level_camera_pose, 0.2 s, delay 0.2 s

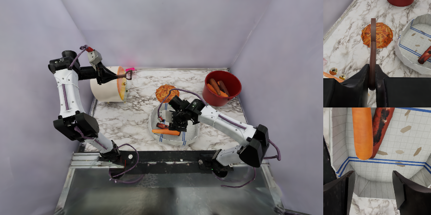R 100 709 282, -32 94 6, 1 -6 100, 59. L -240 498 472, 87 26 41, 42 2 -91, 10. Camera 853, 0 87 49, 100 0 0
R525677320468594506501494600059 L440625368587526541542502409010

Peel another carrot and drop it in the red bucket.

R527683318473596500502501600059 L440625368587526541542502409000
